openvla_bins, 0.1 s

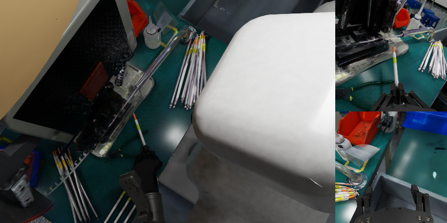R 177 -402 796, -82 -5 58, 17 -97 15, 72. L -69 110 784, -16 -84 52, 90 -34 -27, 6. Camera 871, 0 -18 -98

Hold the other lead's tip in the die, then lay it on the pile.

128 128 128 128 128 128 255 125 128 126 128 131 114 0
